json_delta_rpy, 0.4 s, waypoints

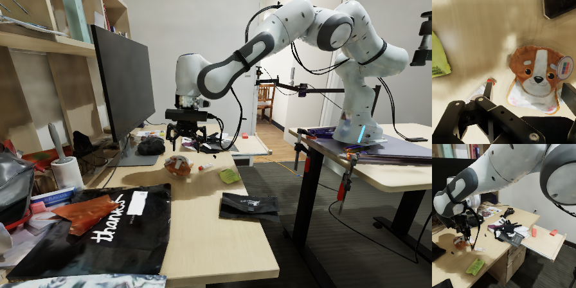R 757 81 98, 7 1 -100, 99 -13 7, 88. Camera 740 813 397, -12 -93 -35, -99 13 0

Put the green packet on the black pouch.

{"arm": {"position": {"x": -157.5, "y": 44.1, "z": -21.9}, "rotation": {"roll": -0.5, "pitch": 4.2, "yaw": 17.8}}}
